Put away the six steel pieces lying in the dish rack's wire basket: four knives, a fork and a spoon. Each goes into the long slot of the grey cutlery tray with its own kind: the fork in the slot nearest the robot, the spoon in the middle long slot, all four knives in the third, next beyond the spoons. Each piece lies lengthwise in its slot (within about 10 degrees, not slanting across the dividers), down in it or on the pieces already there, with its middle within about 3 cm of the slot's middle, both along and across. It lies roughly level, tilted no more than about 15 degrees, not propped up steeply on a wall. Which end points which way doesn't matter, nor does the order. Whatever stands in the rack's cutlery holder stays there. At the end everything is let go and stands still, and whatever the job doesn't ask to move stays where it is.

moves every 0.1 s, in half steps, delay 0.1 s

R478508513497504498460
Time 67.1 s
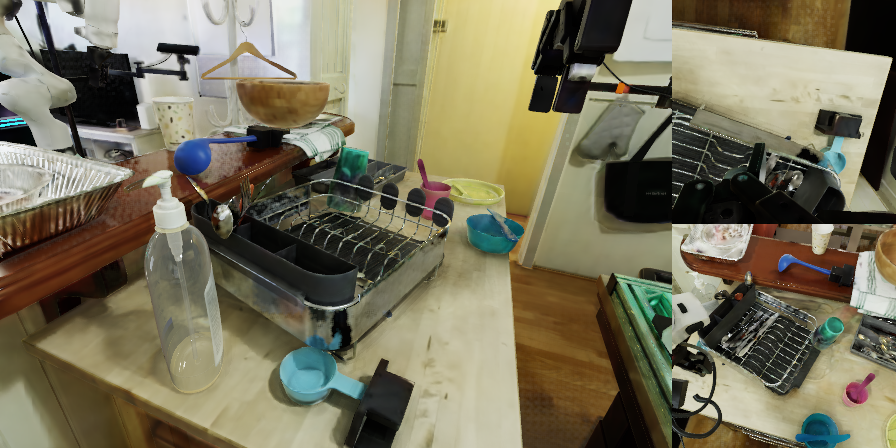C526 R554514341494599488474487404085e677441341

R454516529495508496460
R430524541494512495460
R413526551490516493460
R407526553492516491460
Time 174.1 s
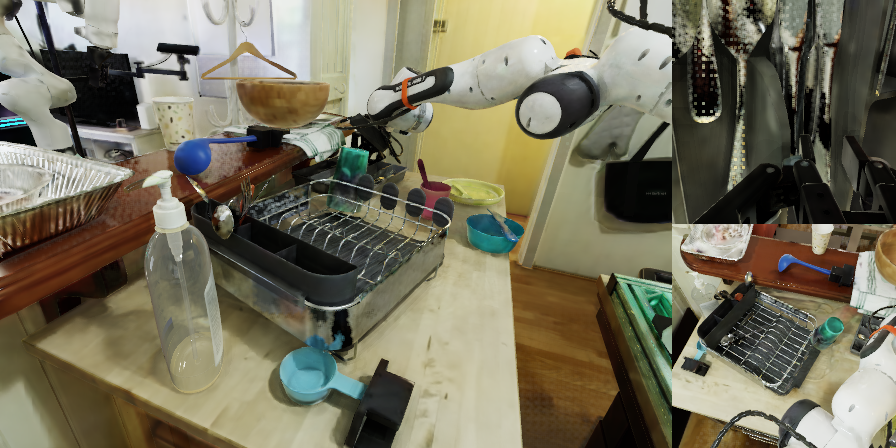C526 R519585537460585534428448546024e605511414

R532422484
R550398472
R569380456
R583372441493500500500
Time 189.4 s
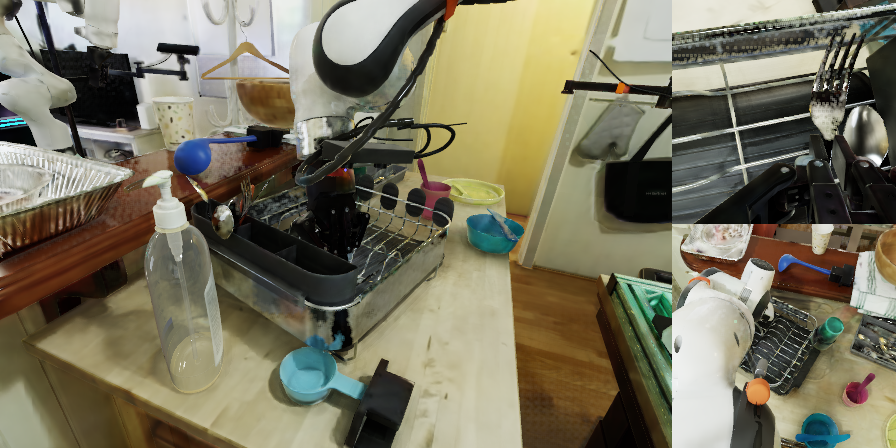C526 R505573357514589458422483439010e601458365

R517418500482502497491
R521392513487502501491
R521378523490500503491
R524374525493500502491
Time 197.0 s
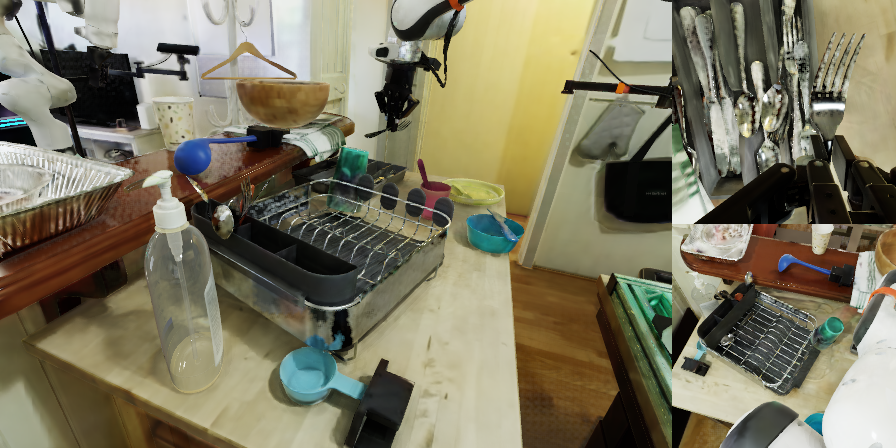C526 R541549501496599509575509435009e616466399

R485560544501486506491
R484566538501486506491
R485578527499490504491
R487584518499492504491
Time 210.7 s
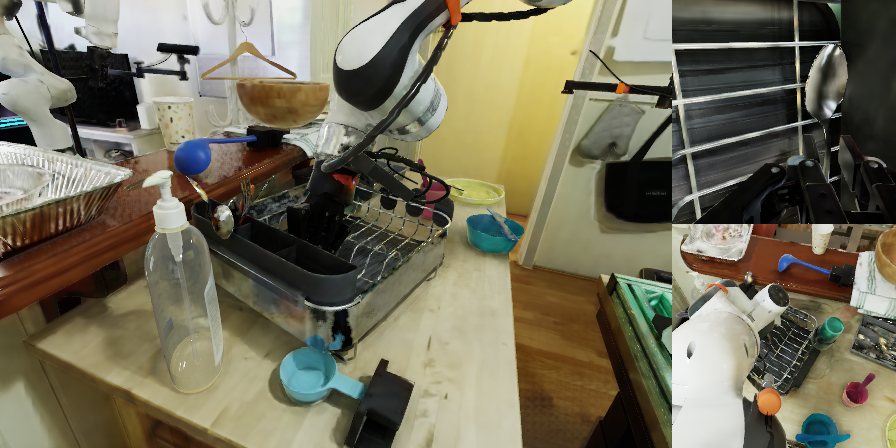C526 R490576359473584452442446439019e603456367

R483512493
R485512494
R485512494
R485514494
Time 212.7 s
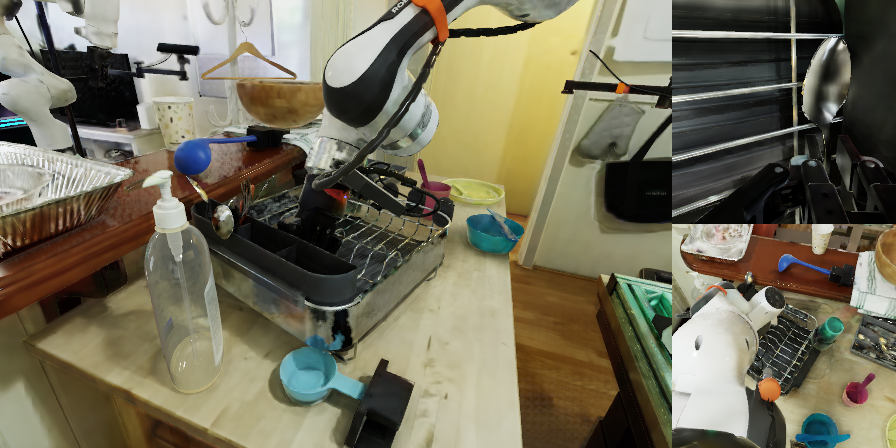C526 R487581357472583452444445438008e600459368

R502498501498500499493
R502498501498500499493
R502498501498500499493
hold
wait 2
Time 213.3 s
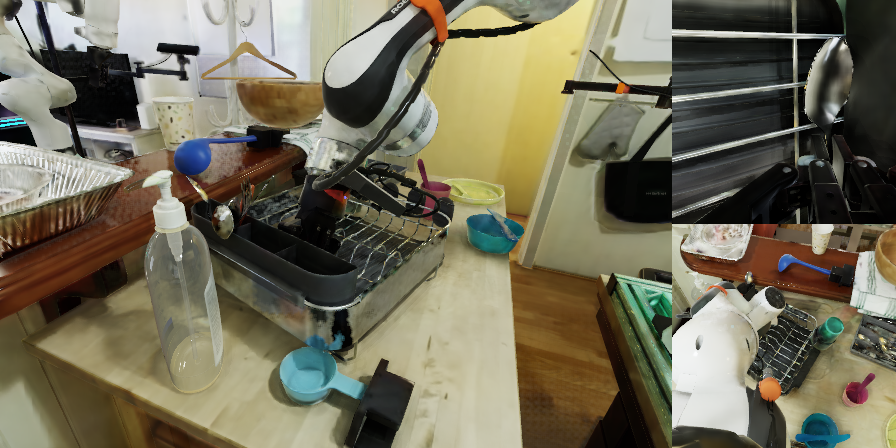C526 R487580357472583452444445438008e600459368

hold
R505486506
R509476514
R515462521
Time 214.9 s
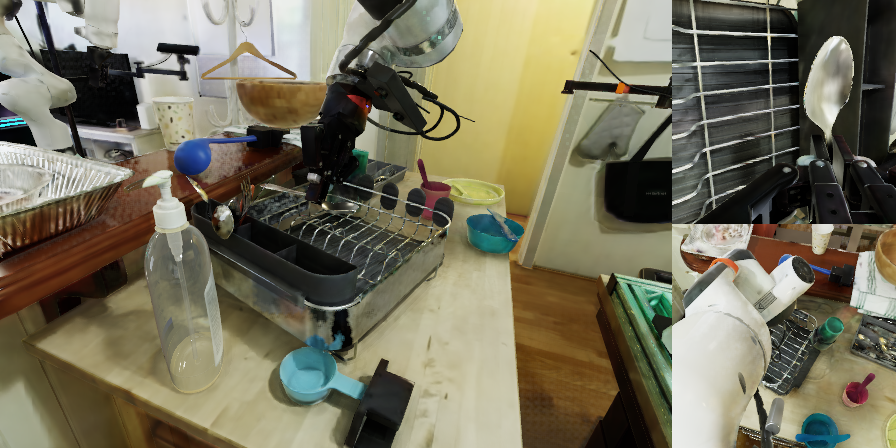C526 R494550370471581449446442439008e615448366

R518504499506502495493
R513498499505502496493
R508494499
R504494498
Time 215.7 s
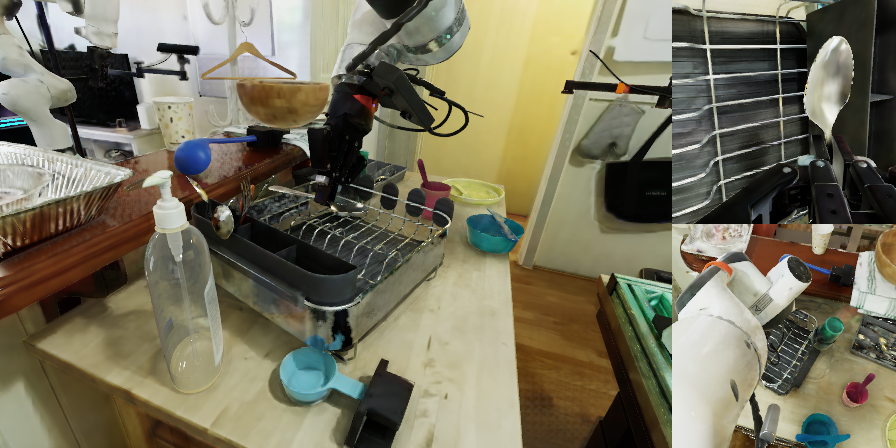C526 R497550369474583451443446438007e617447365

R496504502
R496502502
R494502501
R496502499
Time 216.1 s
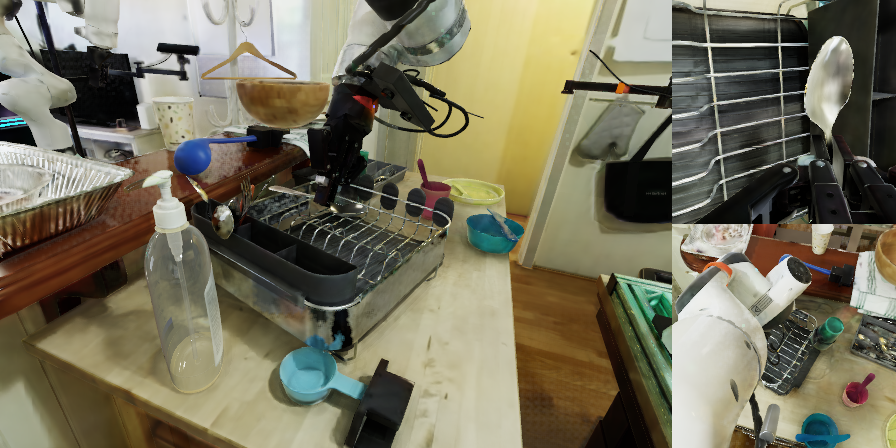C526 R497550369473583452443446438007e617447365

R497502500
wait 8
R497498500
R507490528500508500493
R517482555501518498493
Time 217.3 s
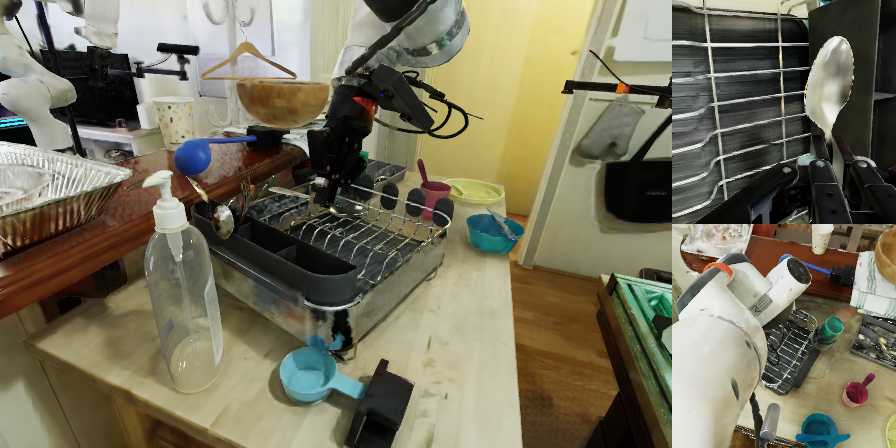C526 R497551370473583452443446438008e617447365

R520480554502518497493
R532474565502524497493
R538468570502528494493
R548466577503532492493
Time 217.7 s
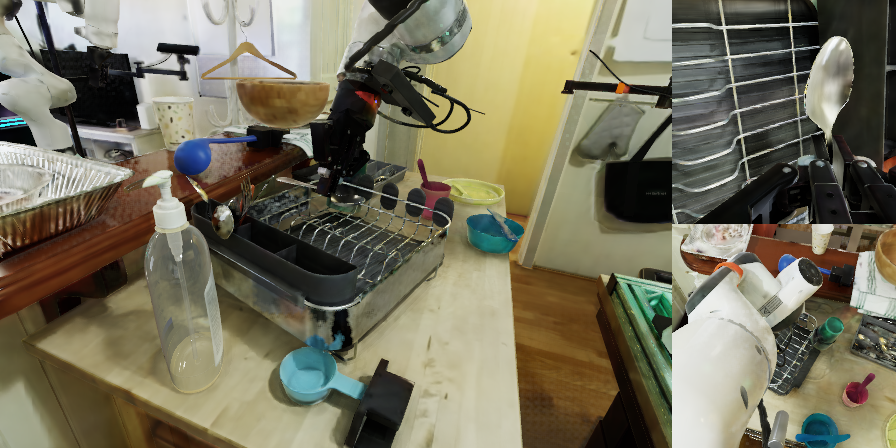C526 R498549379469584455438446443008e619446366

R545472560503526492493
R548472563503528492493
R550472564503530492493
R553472573503532492493
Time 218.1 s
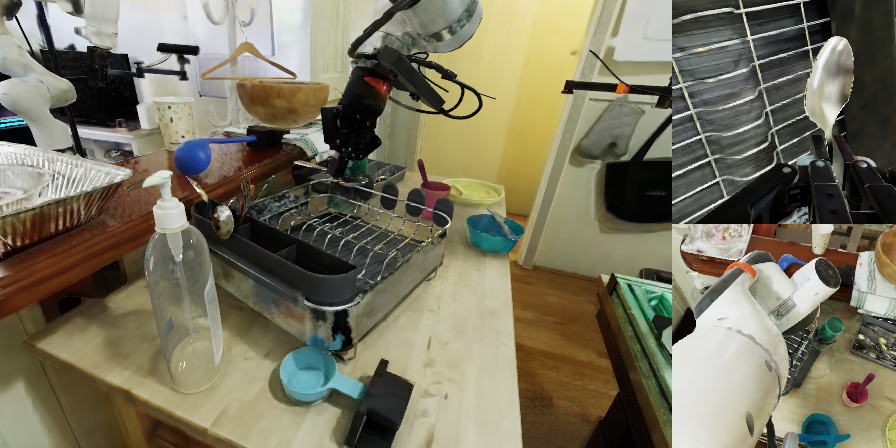C526 R501545390465585460429449452008e622444366

R548476560502526494493
R548476563502528494493
R548478567503530492493
R550478577502532491493
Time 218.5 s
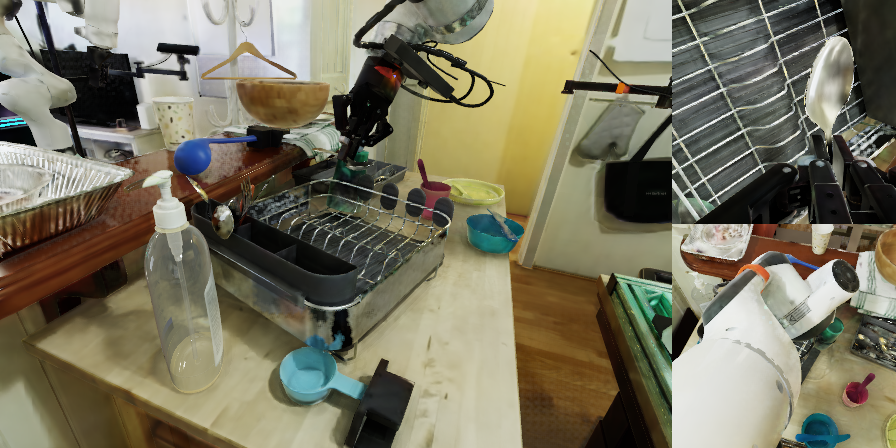C526 R505542401462586466422451462008e626443365

R544482562500526493493
R542484565500526493493
R541484570500528493493
R541484580500532493493
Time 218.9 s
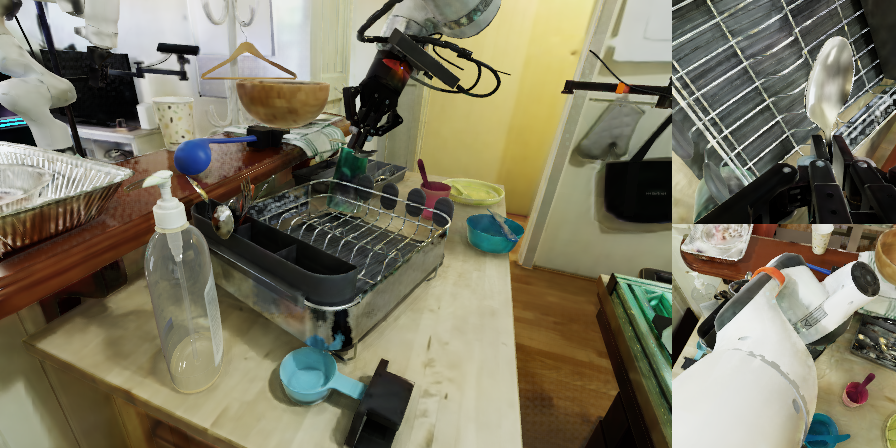C526 R511540414460588473415454474008e628442366

R534484565501526496493
R531484570499526494493
R527486574499528494493
R527486584500530493493
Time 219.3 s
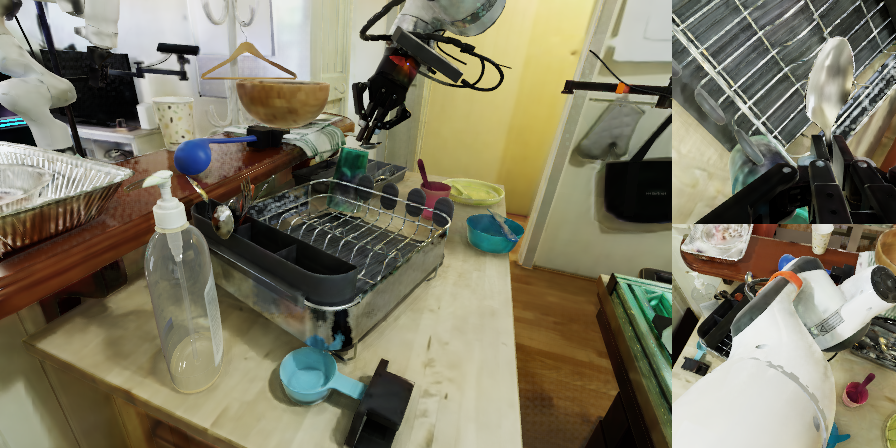C526 R514539424459588478412455484008e629442367

R522490571499524494493
R517496575499524494493
R515502581498526493493
R514504592498530493493
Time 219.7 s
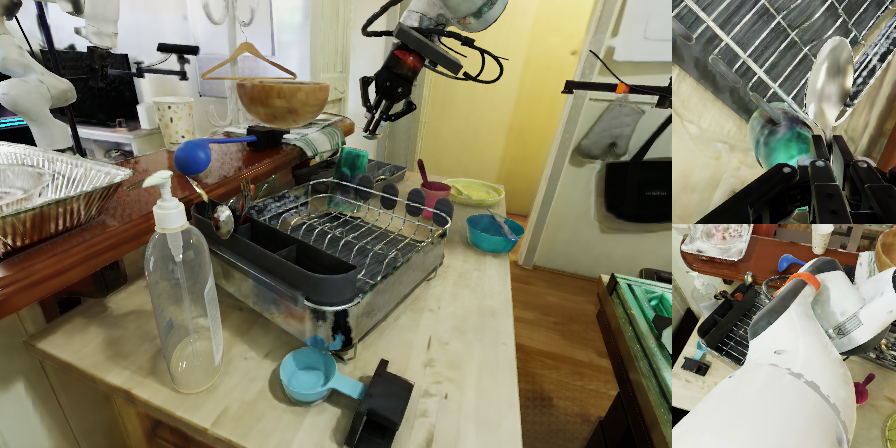C526 R518537435458589484410457496007e629443369

R512506578499524494493
R510508581499524494493
R509510586499524494493
R509510593498528493493
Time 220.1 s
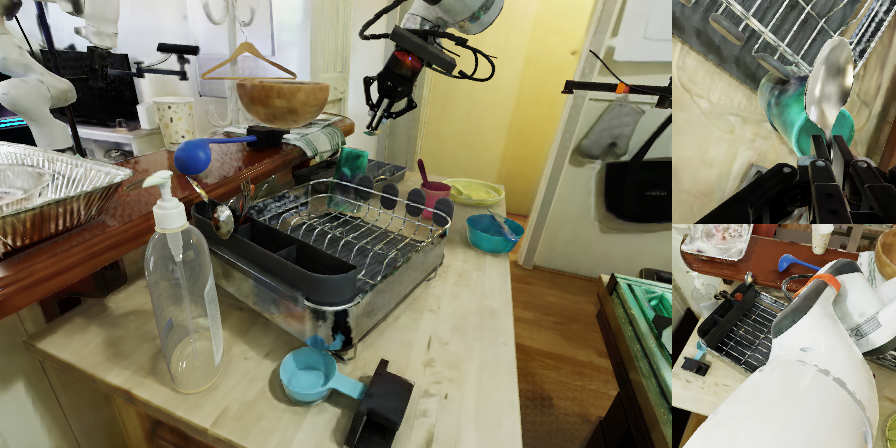C526 R520538448458590489409459508007e627445373

R506508579498522496493
R507512582498522496493
R506514586498524496493
R506516596496526495493
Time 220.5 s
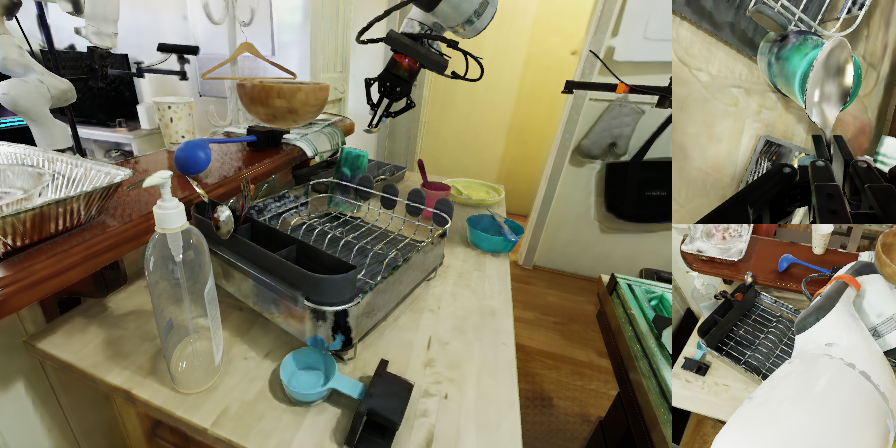C526 R522539459458591493410460518007e624447377

R504514580498522496493
R504514582499522494493
R503516587498524493493
R505514595496526495493
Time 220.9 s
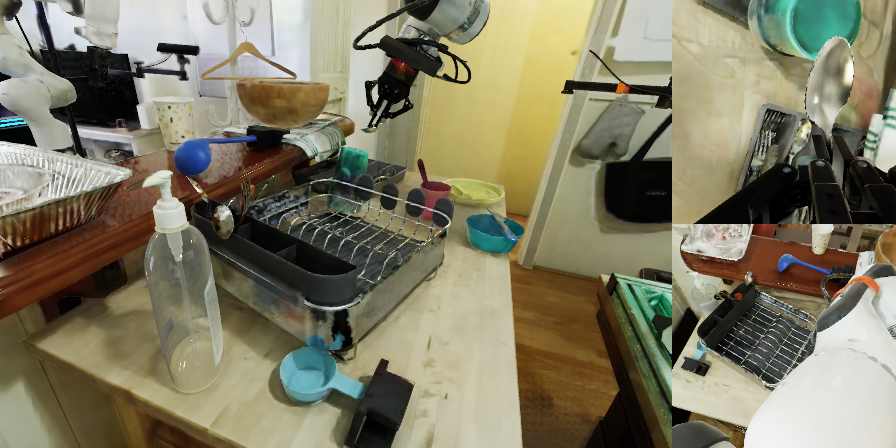C526 R523541471459591497412461528007e621451382

R504512580496522495493
R504516582496522495493
R506518584496522495493
R507520592495524494493
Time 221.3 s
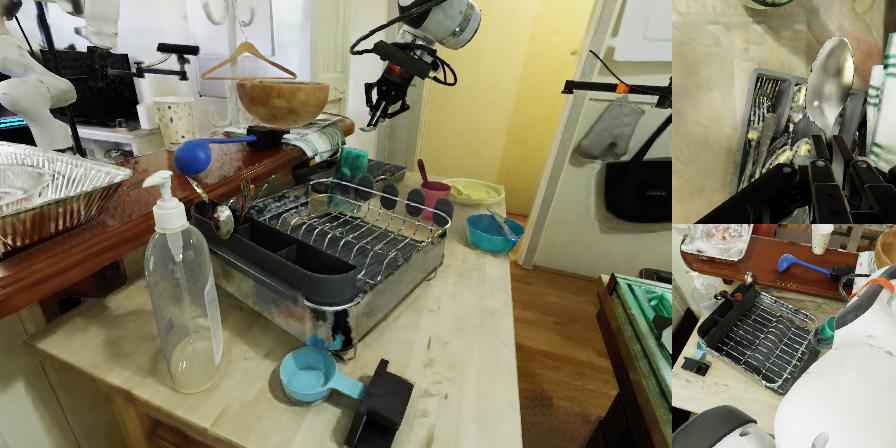C526 R524544485460592503416462540007e617456388

R507516575495520494493
R502530571494518495493
R499542569494518495493
R495554571494518495493
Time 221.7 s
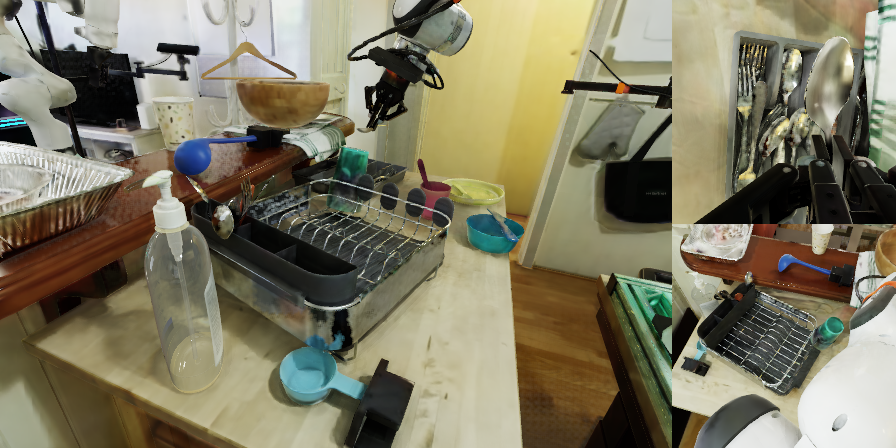C526 R525547495461592507420463547007e614462393

R491570563494514495493
R485580551495510496493
R482580539495508496493
R478582531496506499493
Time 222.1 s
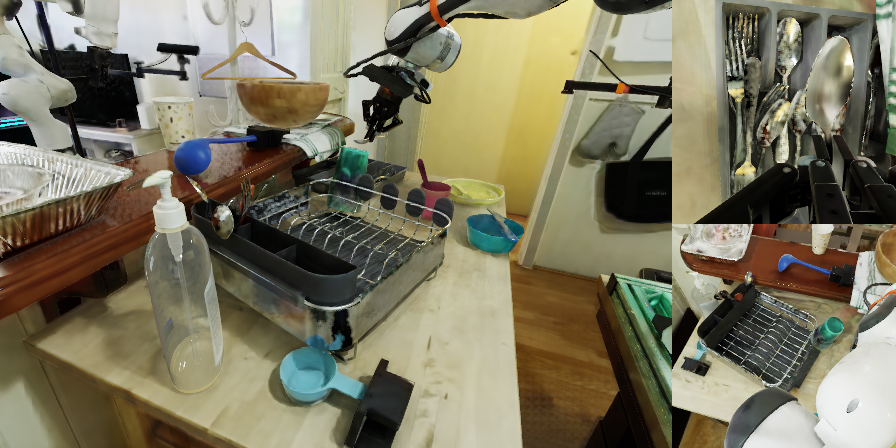C526 R524560504464593507423466553007e609472399

R474582525
R475576524
R473572520
R474562518498502506493
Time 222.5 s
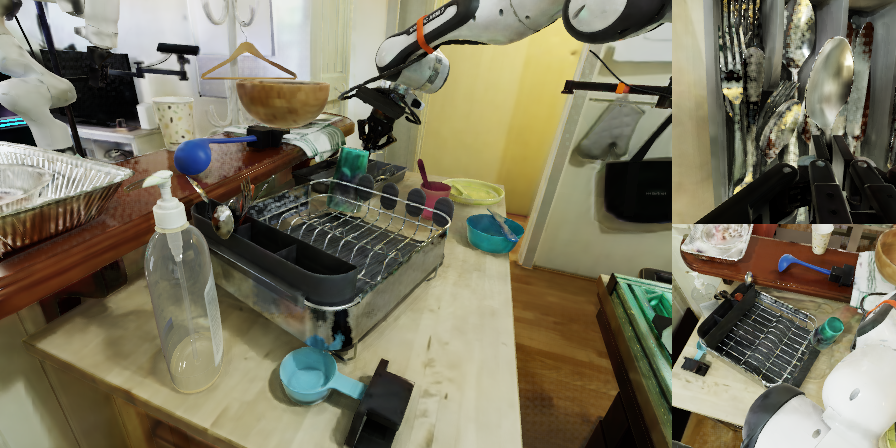C526 R523571506466594508422467554007e606479403

R475552517498502506493
R478538513498502506493
R481530513498502506493
R482524511498502506493
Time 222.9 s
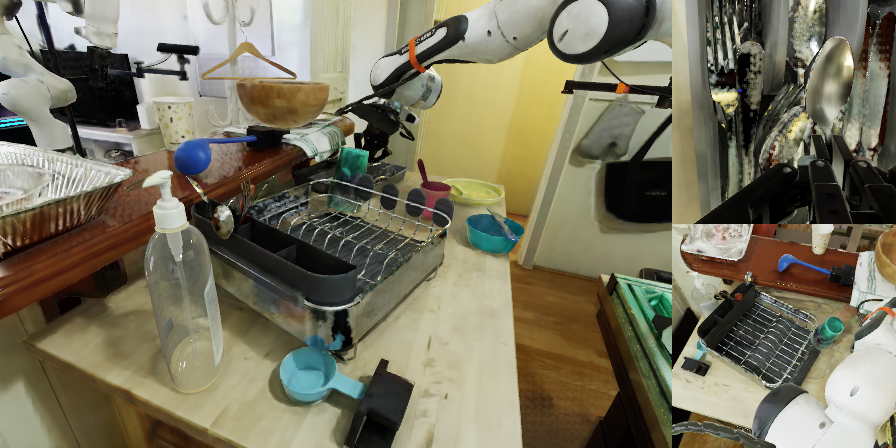C526 R521581507466594508422468554007e604486406

R483520510498502506493
R484516508498502506493
R485514507498502506493
R486514505498502506493
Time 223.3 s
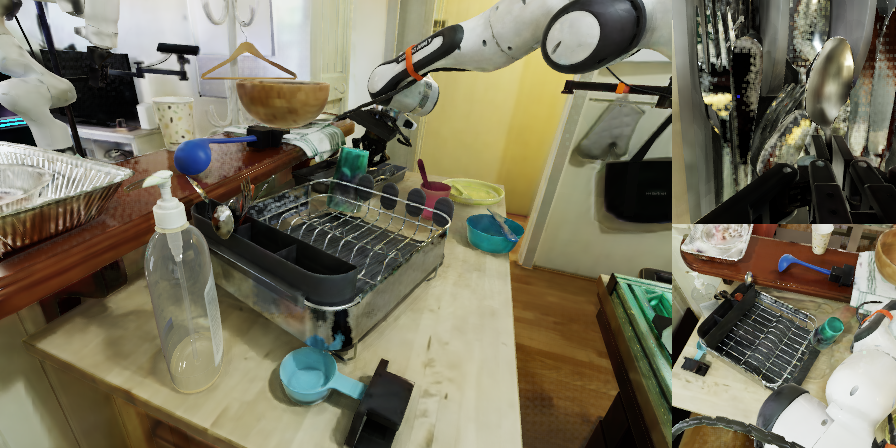C526 R520584508466594508422467554007e603489407

R486514505497502508493
R486514505495500506493
R489508505496500505493
R489504505
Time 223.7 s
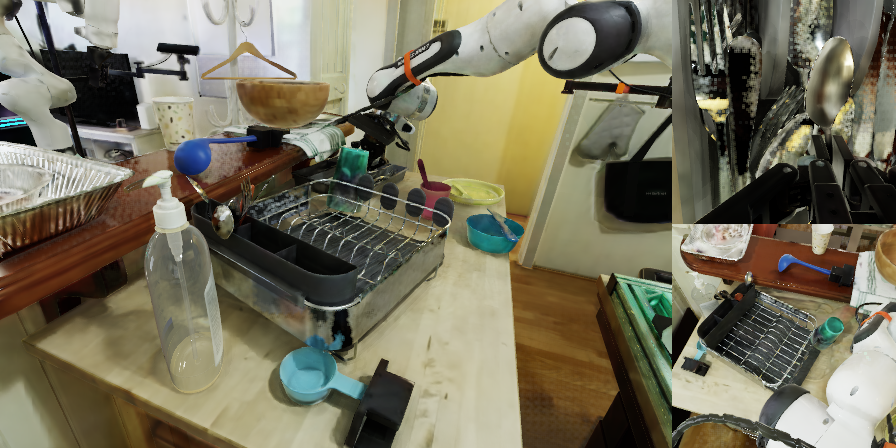C526 R519587509466594508423467554007e603491407

R492500501
R492498501
R493496500
R493496500
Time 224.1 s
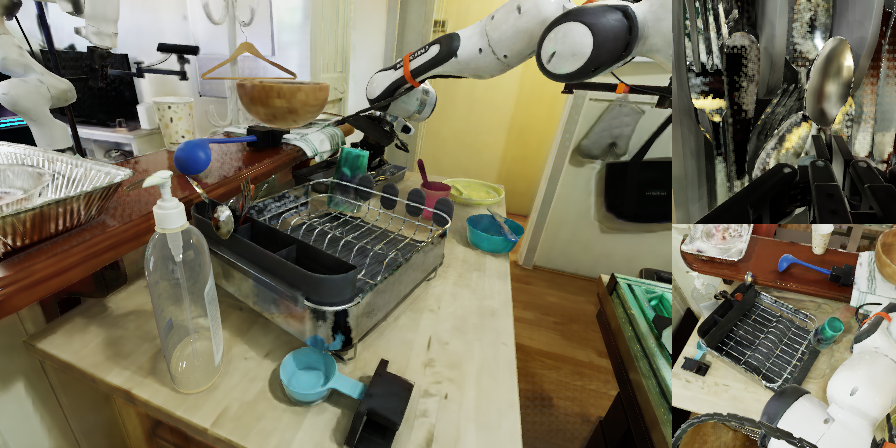C526 R519587509466594508423467554007e603492408

R494498498
R497500498
R498500496
R501500496
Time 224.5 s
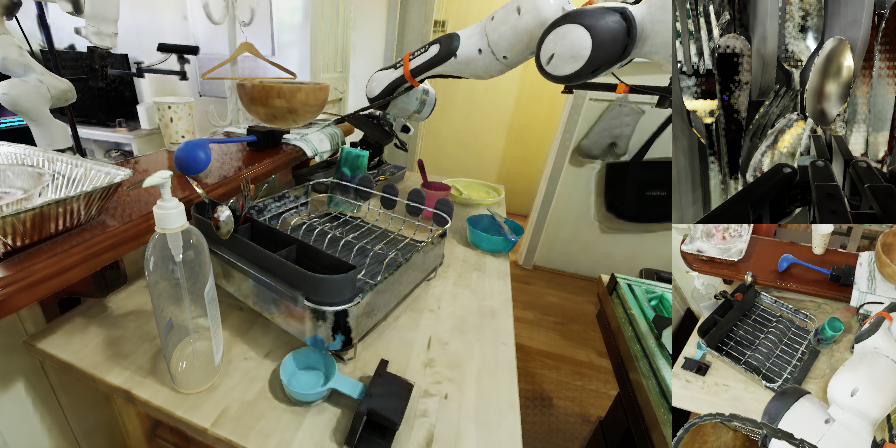C526 R518587509464593508424466555007e603493408

hold
hold
hold
hold
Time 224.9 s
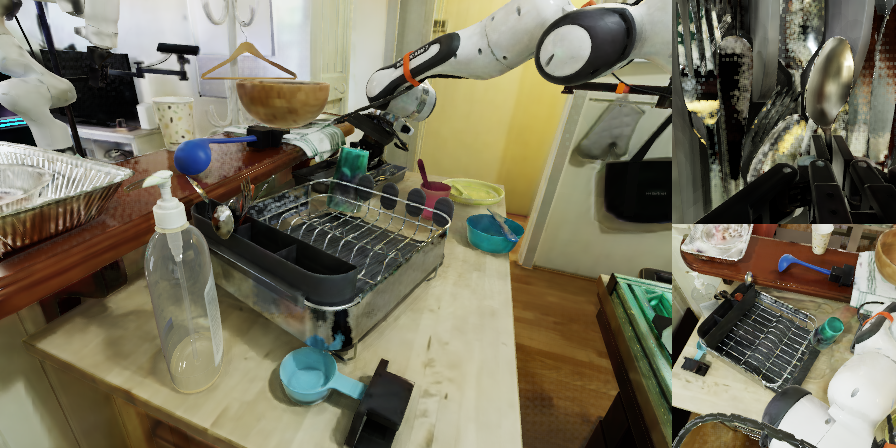C526 R518587509464593507423466555007e603493408

hold
R500498500500500500514
R500498500500500500510
R501500498500500500509
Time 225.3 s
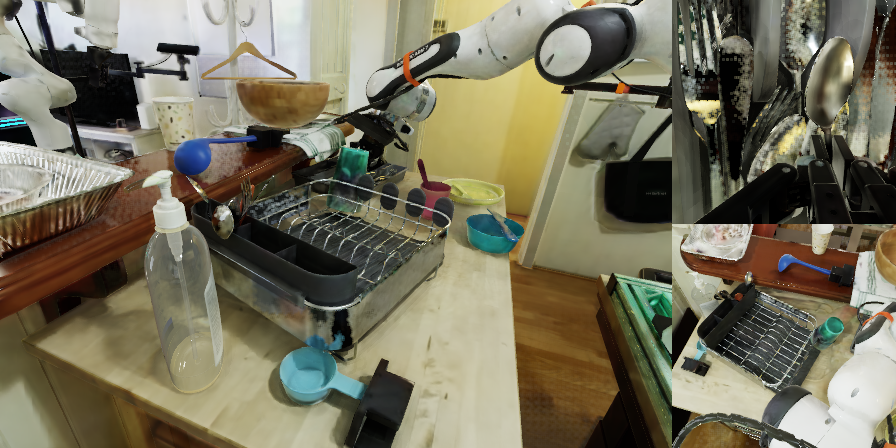C526 R518587509464593507423466555017e603493408

hold
hold
hold
hold
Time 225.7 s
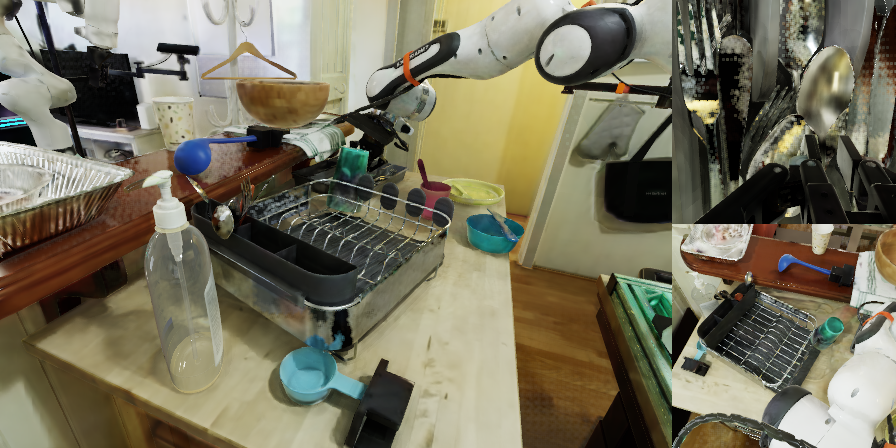C526 R518587509464593507423466555017e603493408

hold
hold
hold
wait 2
R505482496
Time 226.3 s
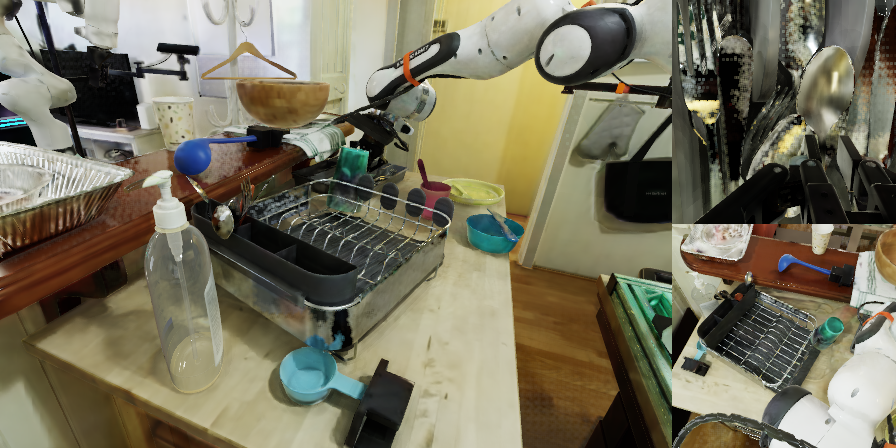C526 R518587509464593507423466555017e603492408

R506462495
R514430491
R521404485
R531378478
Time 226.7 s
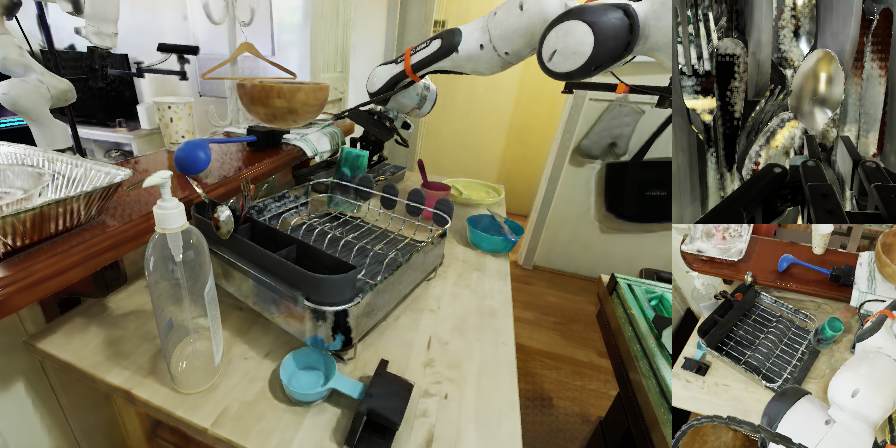C526 R518583509463593507424465554017e604490407

R539364474
R546360471
R550362469
R547382470500502493500
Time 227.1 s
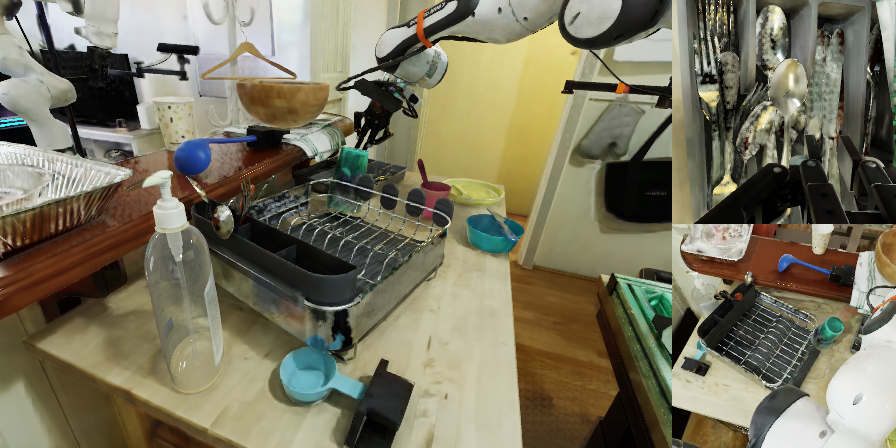C526 R520560507460592506424464554017e608478403

R546400471502502491500
R535440479502504491500
R528474486502504491500
R521498491502506491500
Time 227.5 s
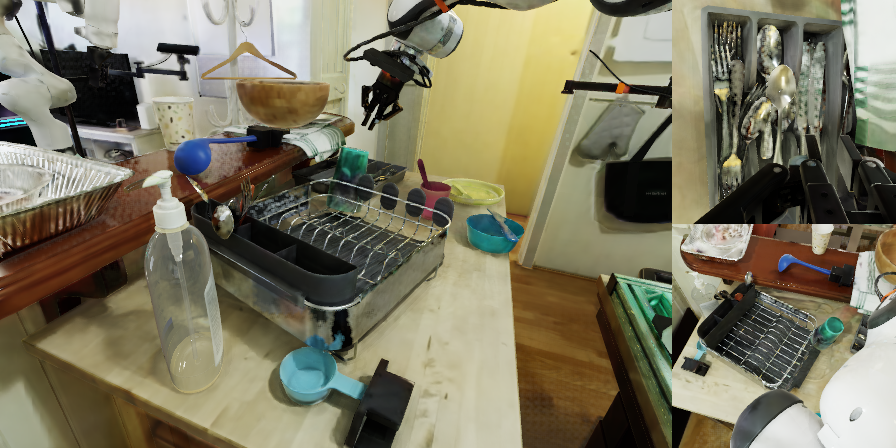C526 R523546504459591506424463553017e611470400

R521508495502506491500
R518506499503506490500
R516500502504506491500
R510496503503504492500
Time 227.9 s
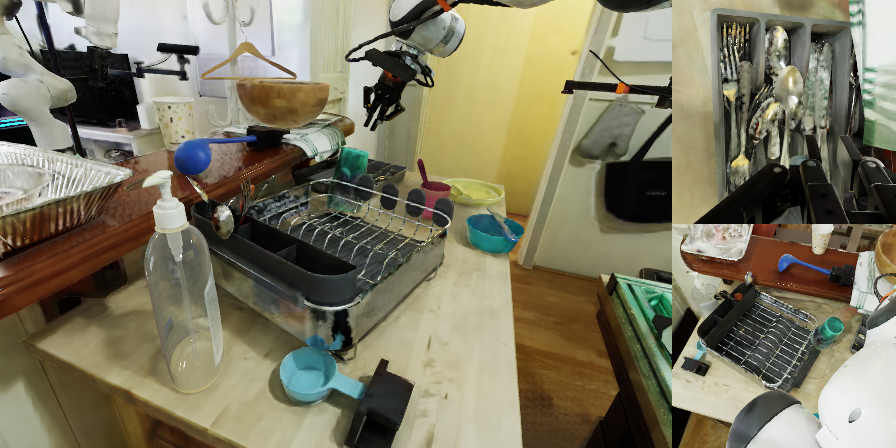C526 R525548503462592506423465554017e612469399

R506494502
R503496502
hold
hold
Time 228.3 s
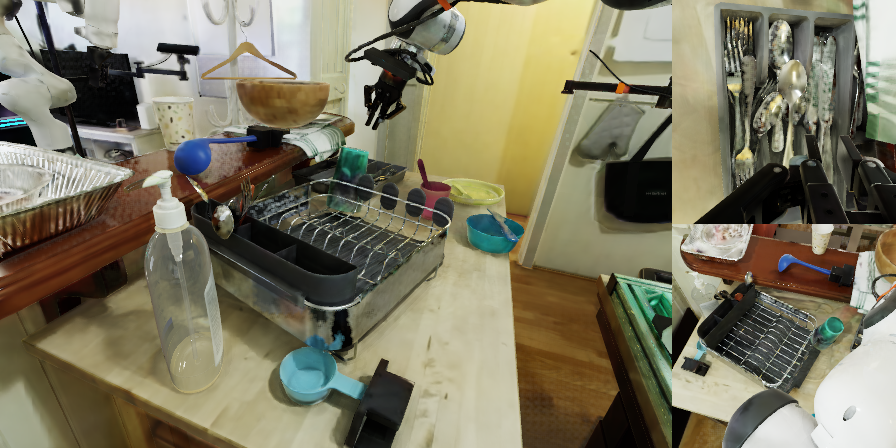C526 R526547504464593507423466555017e611468398

hold
hold
hold
hold
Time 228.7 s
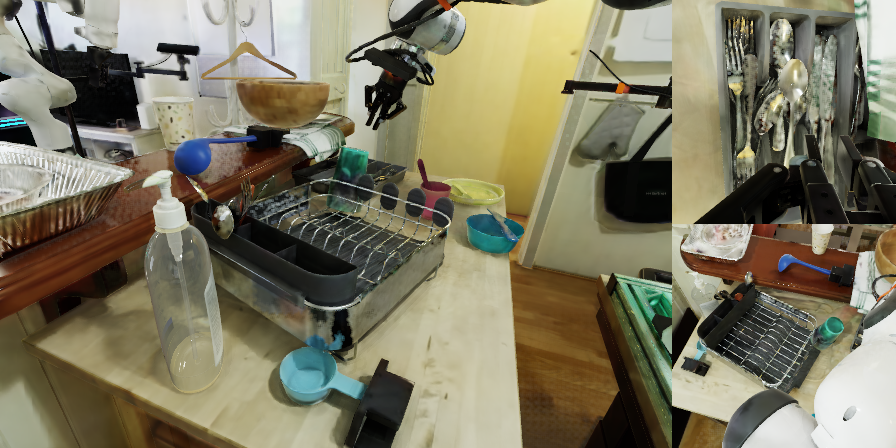C526 R526547504464593507423466555017e611468398

hold
hold
hold
hold
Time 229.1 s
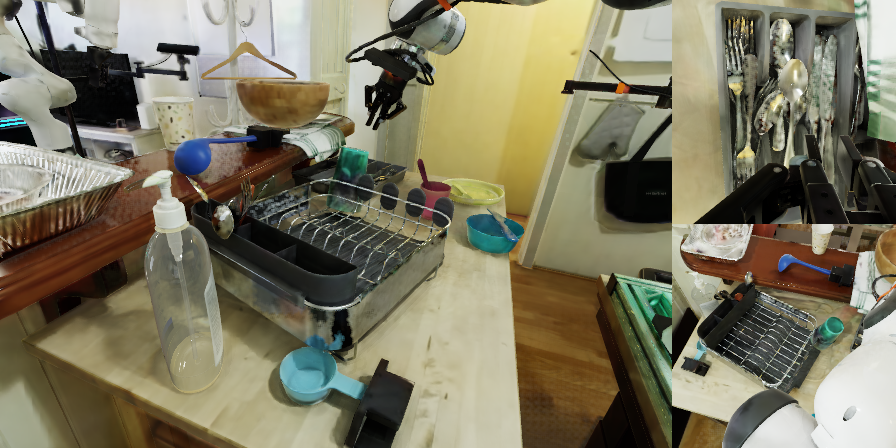C526 R526547504464593507423466555017e611468398

hold
hold
hold
hold
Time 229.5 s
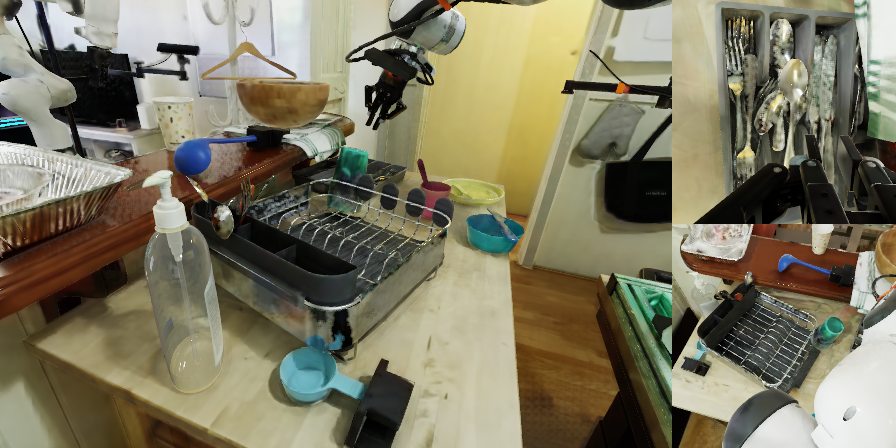C526 R526547504464593507423466555017e611468398

done
